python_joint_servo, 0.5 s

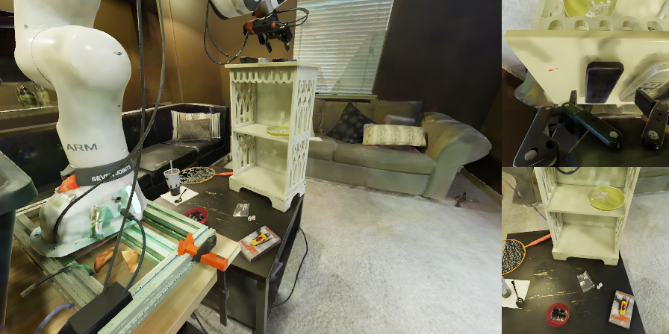R joints 1 8 -9 -104 0 156 1, 758 -107 787, 67 -10 -73, 15 99 0, 83. Camera -204 -507 674, 79 45 -41, 49 -87 0
arm.servo_j([0.015, 0.148, -0.161, -1.808, 0.007, 2.717, 0.017])
arm.gripper.move(0.083)

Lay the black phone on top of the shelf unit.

arm.servo_j([0.027, -0.032, -0.158, -1.843, -0.050, 2.555, 0.057])
arm.gripper.move(0.085)
